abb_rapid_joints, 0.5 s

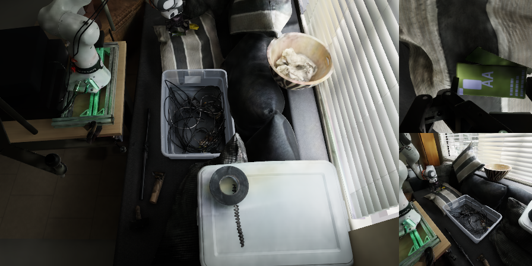R joints 63 56 -15 -104 17 154 128, 414 428 -125, 3 -10 -99, 100 1 3, 80. Camera 472 -909 1149, 2 45 -89, 100 -6 0
MoveAbsJ [63.3,56.0,-15.0,-104.1,17.4,154.0,128.1], vmax, fine, tool0;
g_MoveTo 79.8;

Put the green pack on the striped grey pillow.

MoveAbsJ [63.2,56.0,-14.9,-104.0,16.3,154.1,128.8], vmax, fine, tool0;
g_MoveTo 86.8;
